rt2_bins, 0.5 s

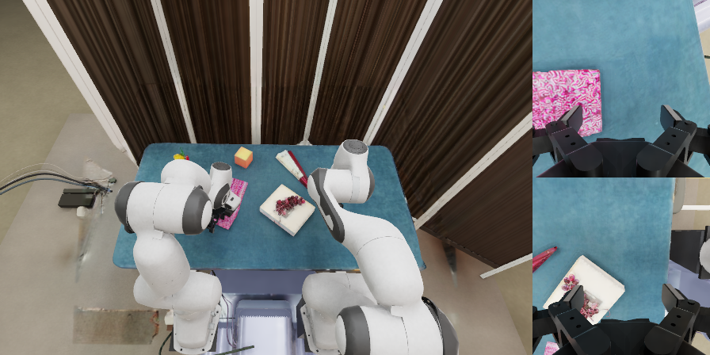R 327 -256 296, -1 -1 -100, -100 -1 1, 85. L 341 202 53, -30 13 -94, -86 39 33, 85. Camera -199 12 1251, 55 -2 -83, 1 -100 3

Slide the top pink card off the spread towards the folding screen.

0 130 171 124 129 134 119 0 122 117 104 128 128 129 0
